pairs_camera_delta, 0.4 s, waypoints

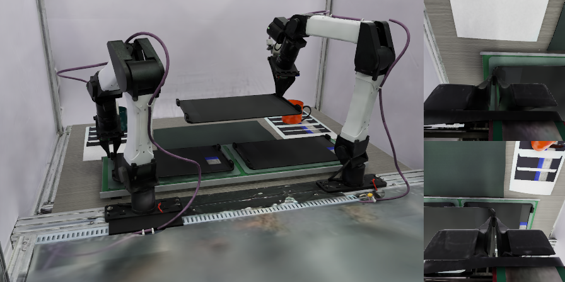R 229 -169 1337, -16 61 78, 97 -6 25, 10. L -316 32 1246, -11 64 76, 97 -11 23, 10. Camera 565, 0 -93 -38

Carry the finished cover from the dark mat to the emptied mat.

R: position x=+0 y=+0 z=+0 grip=-10 | L: position x=+1 y=-11 z=+8 rotation rx=+2.8 ry=+1.4 rz=-0.4 grip=-10
